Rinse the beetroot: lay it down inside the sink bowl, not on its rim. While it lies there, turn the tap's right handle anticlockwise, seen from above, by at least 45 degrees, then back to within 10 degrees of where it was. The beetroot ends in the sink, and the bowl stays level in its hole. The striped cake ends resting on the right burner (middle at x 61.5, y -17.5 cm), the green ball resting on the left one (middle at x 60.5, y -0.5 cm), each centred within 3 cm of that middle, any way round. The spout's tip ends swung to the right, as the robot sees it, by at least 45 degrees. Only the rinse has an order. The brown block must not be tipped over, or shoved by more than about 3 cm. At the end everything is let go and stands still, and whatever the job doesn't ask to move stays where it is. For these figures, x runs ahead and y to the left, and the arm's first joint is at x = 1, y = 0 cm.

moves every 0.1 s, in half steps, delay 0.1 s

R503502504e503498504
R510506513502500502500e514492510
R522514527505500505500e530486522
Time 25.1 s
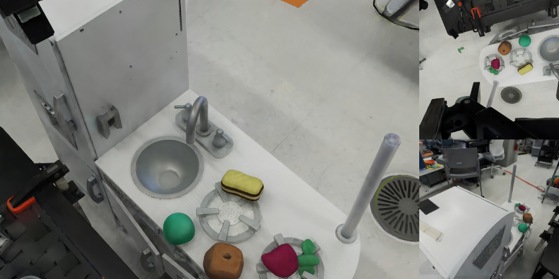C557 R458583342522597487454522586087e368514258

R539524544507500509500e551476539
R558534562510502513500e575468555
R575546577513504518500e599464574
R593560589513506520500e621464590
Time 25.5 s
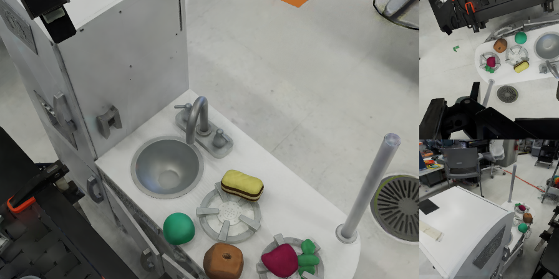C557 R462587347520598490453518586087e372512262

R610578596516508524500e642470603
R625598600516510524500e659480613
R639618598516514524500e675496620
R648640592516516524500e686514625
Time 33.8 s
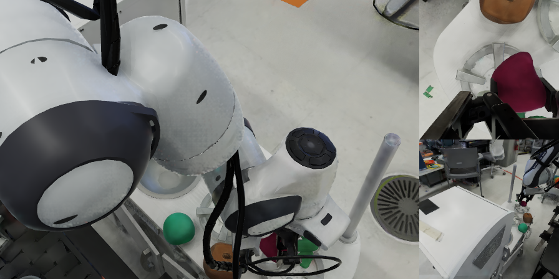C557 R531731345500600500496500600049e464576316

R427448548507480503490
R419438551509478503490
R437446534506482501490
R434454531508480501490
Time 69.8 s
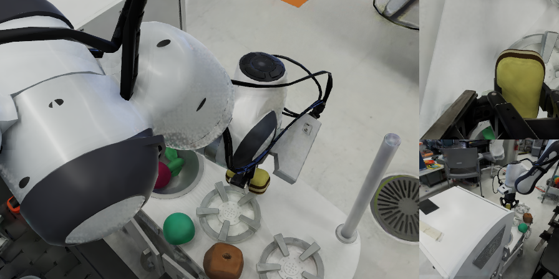C557 R518731380500600499456500410041e465584316

R536496417502548502490
R533494412503552504490
R528490410503554504490
R525486413503556504490
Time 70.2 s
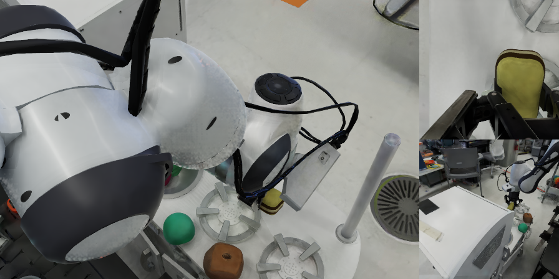C557 R525732370501600499438500421041e467584313

R521482416501556504490
R521480418501556504490
R521480418501554504490
R521480416503554504490
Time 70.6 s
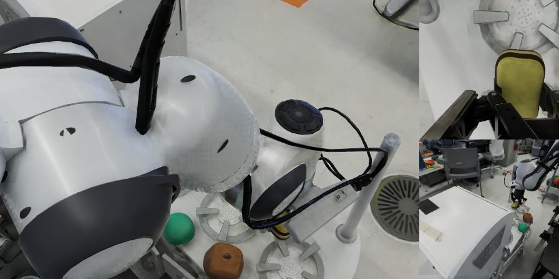C557 R531733358501600499420500441041e469583309

R521482416503556504490
R519496418503556504490
R516506425503552504490
R508508446502540502490
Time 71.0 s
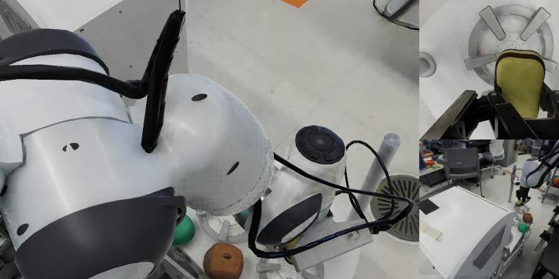C557 R537733345501600499406500466041e470582305

R499520468502528502490
R494530485502522502490
R491538493502516502490
R495536495502514502490
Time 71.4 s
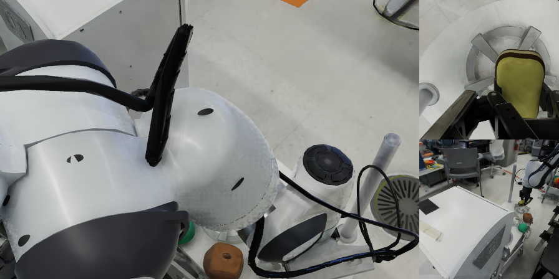C557 R538735341500600499403500476041e471583303

R502534498502512502490
R504528499502510500490
R504526501502508500490
R504524499500508500490
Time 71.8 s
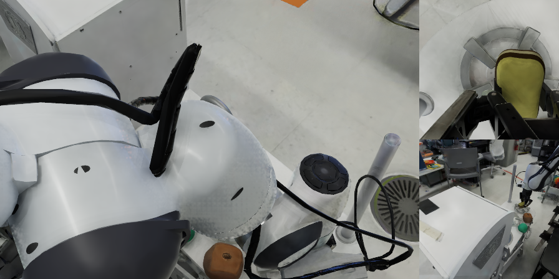C557 R537740340500600499402500480041e471587303

R504524499500508500490
R504520499500508500490
R504516501500506500490
R502510500
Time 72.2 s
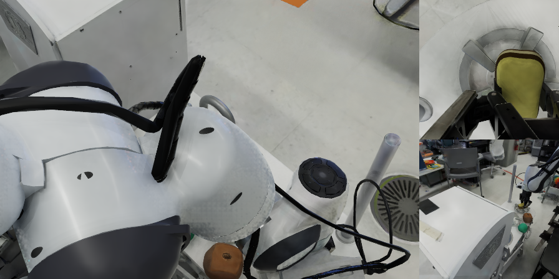C557 R537742340500600499402500481041e471590304

R502506500502504502531
R500504498502504502531
R500504498500504502531
R500504498500504502523
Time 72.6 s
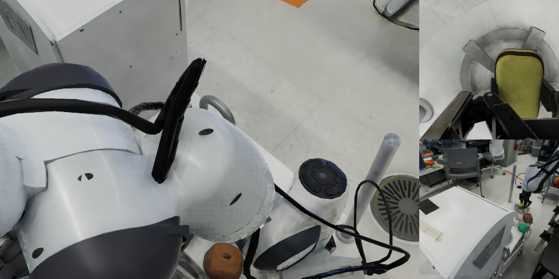C557 R537743340500600500402500482057e471590304

R500504498500502500515
R500504498500502500506
hold
hold
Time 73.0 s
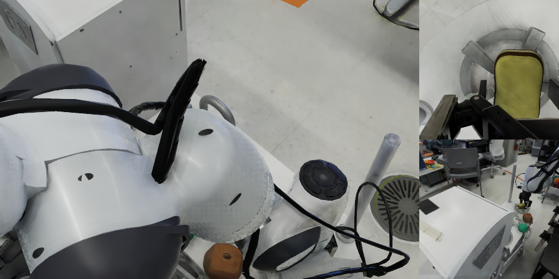C557 R537743340500600500401500484072e471591304

hold
hold
hold
hold
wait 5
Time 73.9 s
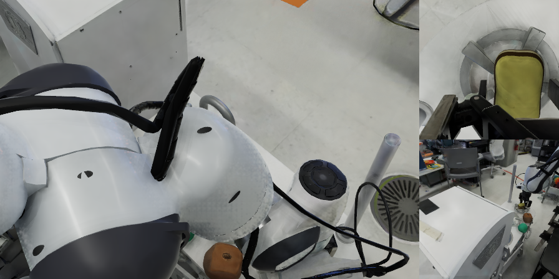C557 R537743340500600500401500484072e471591304

R500476500
R500452500
R486412504500504502500
R473378506499508504500
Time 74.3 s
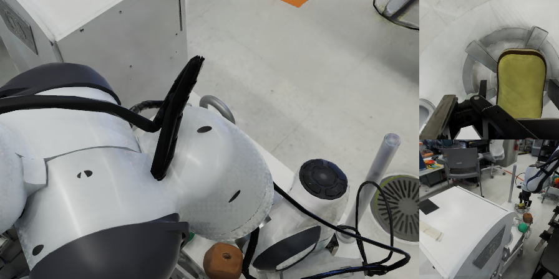C557 R538742341501600500401501484072e471589304

R437388514497520507500
R406410521493530509500
R392440521491534509500
R381464519491536507506
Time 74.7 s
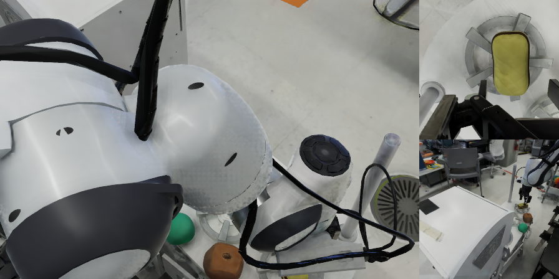C557 R533730346499600500400499493072e468578308

R383476518491538507506
R397480512491538506500
R399480514491538506500
R401478516491540506500
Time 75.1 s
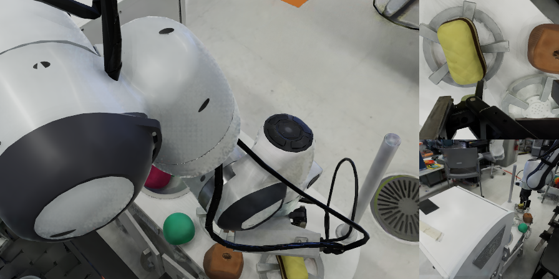C557 R520730350496600498400497508078e464573314

R405478517493538505500
R404478519493538505505
R402478519492540503505
R407478517492538503500
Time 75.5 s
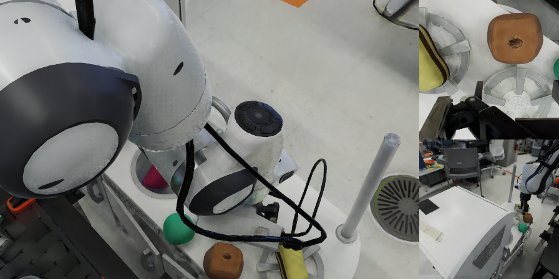C557 R508730355493600496403495525081e460570320

R409478516492536503500
R415476513492534503500
R425476510492530503500
R436476506492526503500
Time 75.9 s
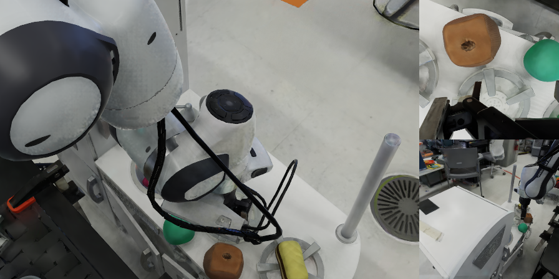C557 R496731359491599495409494540083e455569325

R451476500494520503500
R459478496494518503500
R463478496496516503500
R465478495496514503500
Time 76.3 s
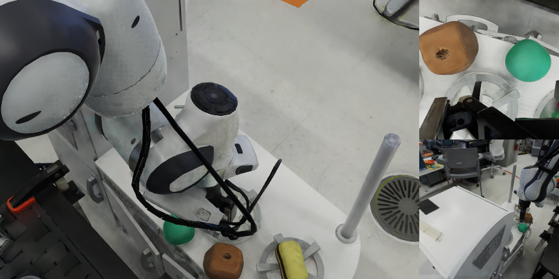C557 R491731361490599494412494548083e452568328

R465478497496514503500
R463478498496514503500
R464478500496512503500
R464478500496512503500
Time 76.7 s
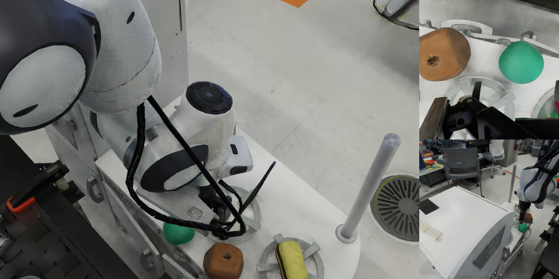C557 R488731362489599493415494552083e451567329

R469478499496510503500
R475476496496508503500
R481476493498506502500
R482476491498506502500
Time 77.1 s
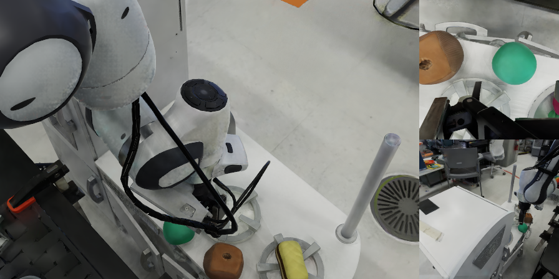C557 R486731363489599493416494554083e450567330

R482476491498506502500
R482478491
R485480492
R487484496
